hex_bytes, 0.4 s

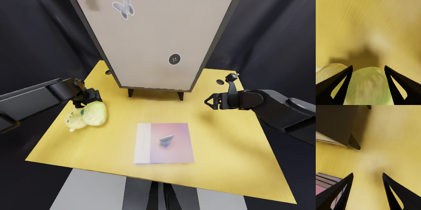R 267 366 229, -27 84 48, 96 21 17, 70. L -380 452 272, -5 99 12, 89 -1 45, 78. Base. Camera 503, 0 87 50, 100 0 0

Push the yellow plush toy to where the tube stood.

8008008008008008004BC5AE7CB7AE7E77D58C834F800800800
